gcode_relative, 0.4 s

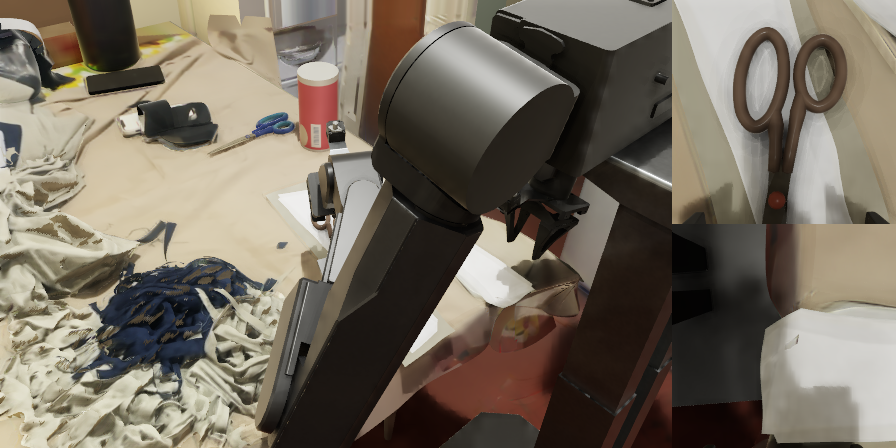R 95 -86 110, 2 25 -97, 100 -6 0, 44. L 348 57 98, 54 -30 -78, -48 -88 0, 54. Camera -284 582 735, 60 -49 -63, -64 -77 0

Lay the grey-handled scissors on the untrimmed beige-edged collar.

T1 G91 G1 X0.0 Y0.0 Z0.0 A0.0 B0.0 C0.0 S44.6
T2 G91 G1 X1.8 Y0.9 Z-1.9 A0.1 B0.2 C0.0 S54.7
